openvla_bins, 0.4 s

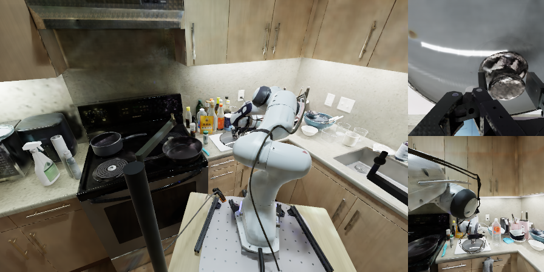R 267 -11 1487, -14 61 78, -93 20 -32, 47. Camera 811, 0 -86 -52

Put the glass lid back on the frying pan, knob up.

113 87 91 128 112 119 17
